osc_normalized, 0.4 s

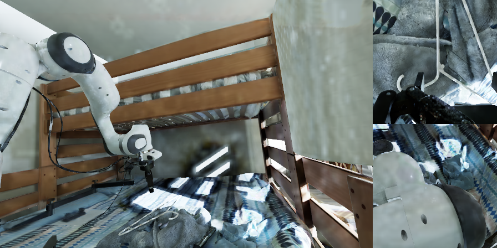R 338 479 266, 9 20 -98, -12 98 18, 88. Camera 383 -376 503, 20 97 11, 98 -19 -9

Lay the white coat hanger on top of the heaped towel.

done
